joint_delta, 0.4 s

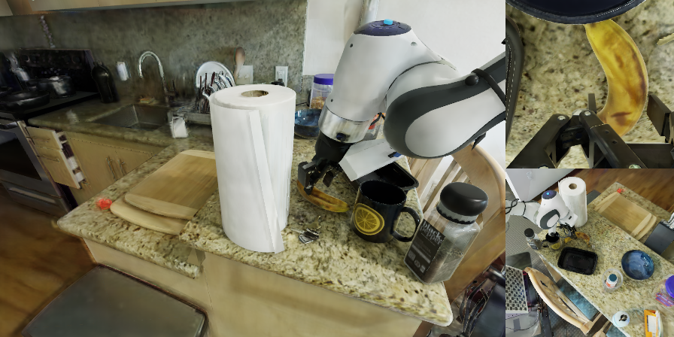R joints 33 3 -11 -132 -15 146 41, 543 187 42, 25 -6 -97, 14 99 -3, 53. Camera 248 589 388, 69 -50 -52, -60 -80 -3

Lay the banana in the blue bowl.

R495529501494518548486499
